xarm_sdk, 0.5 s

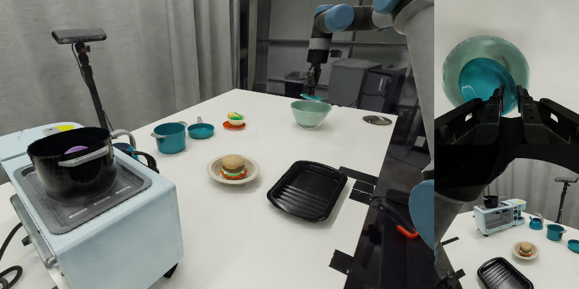R 512 -537 160, 0 17 -98, -1 98 17, 17. Camera 286 491 442, 49 -74 -46, -84 -55 -3
arm.set_servo_cartesian([512.4, -537.3, 160.3, 169.9, -0.1, -179.6])
arm.set_gripper_position(168)

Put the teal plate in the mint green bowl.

arm.set_servo_cartesian([509.3, -535.9, 74.5, 169.2, -0.1, -179.6])
arm.set_gripper_position(4)
